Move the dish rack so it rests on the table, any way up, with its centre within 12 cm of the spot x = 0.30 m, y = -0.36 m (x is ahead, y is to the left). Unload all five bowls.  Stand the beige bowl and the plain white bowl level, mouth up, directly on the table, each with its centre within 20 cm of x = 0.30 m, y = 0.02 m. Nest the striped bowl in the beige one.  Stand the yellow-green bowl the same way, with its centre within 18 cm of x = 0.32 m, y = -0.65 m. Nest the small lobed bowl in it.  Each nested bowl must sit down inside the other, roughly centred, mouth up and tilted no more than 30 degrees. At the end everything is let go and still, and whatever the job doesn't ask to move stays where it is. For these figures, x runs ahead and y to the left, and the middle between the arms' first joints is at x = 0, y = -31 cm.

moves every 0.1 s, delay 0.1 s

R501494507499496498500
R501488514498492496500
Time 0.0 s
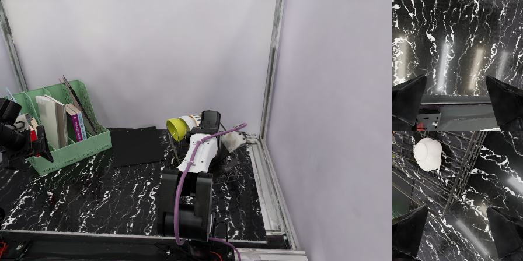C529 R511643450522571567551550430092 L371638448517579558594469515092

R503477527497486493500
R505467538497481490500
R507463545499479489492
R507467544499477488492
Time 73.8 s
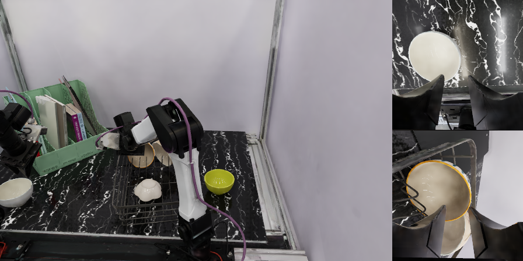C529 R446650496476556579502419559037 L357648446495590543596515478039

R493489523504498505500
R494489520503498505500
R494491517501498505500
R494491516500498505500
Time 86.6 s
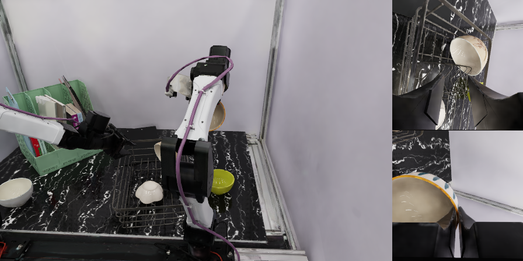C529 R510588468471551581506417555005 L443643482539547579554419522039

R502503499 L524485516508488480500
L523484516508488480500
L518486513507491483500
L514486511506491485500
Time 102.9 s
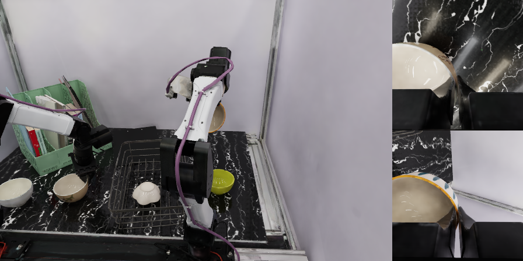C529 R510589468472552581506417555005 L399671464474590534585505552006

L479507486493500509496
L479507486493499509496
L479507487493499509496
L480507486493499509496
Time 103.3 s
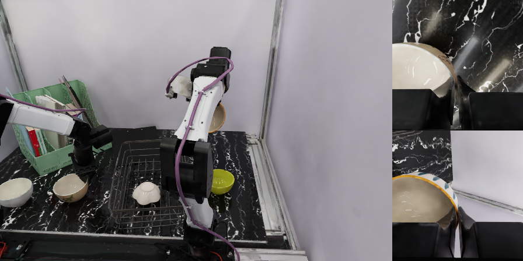C529 R510589468472552581506417555005 L399671464474590534585505552006

L480506487493499509496
L481506487494499508496
L483505488494499507496
L484505488494499507496
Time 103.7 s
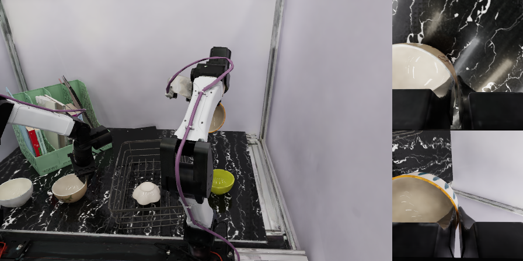C529 R510589468472552581506417555005 L398672463472590534585507552006

L485504489494499507495
L486504489494499507496
L487504490495499506495
L490502492496499505495
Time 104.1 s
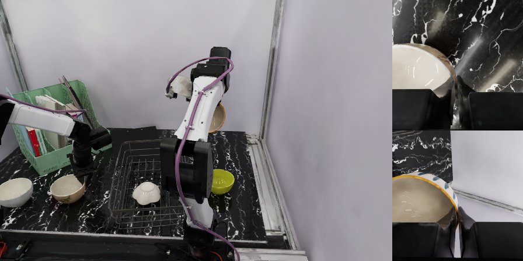C529 R510589468472552581506417555005 L397672462470590532585510552006

L493500494498499503495
L495500496498499503495
L496500497
L496499498
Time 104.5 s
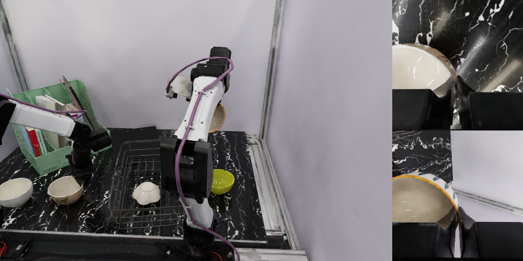C529 R510589468472552581506417555005 L395673461468590530585513551006

L498499499
hold
hold
hold
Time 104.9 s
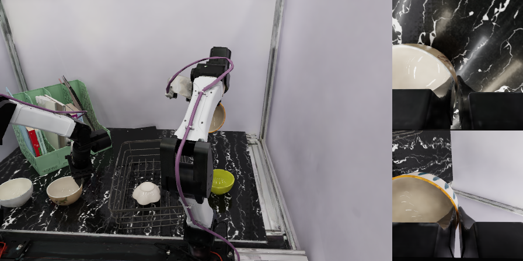C529 R510589468472552581506417555005 L394673461467590529584514552006

hold
L501498501
L501498502
L501498502
R495503504497502504496 L503498503502501498514
R491507509494503508496 L505498505502501497500
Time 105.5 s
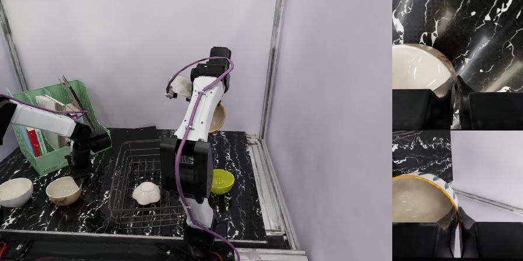C529 R510589468472552581507417555005 L394673460466590529584515552006

R483513515488505513496 L508497507504501496509
R477517521484507517496 L512496509505501494500
R472517522482510519496 L514490511505502494504
R470517519480513520496 L517484513506502493507
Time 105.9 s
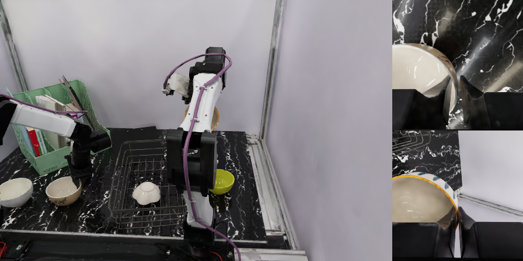C529 R505594473468557576515424563005 L394673460466589529584516552017

R467517516480515520496 L518469514506502493505
R465518514479516519496 L516456513505502494500
R476514508483514514496 L513462508503502495500
R477514505484514512496 L499462500501504496500
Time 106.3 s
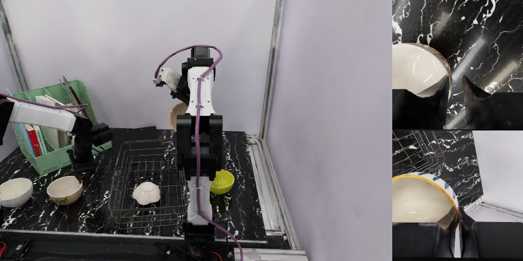C529 R493601480463564567534442574005 L398665465468589532584511553022

R477513503484514511496 L486463492500506496500
R474513503484513511496 L480460489499508496500
R469516502483512511496 L474459487499509495513
R470519501482513510496 L472465482497511496513
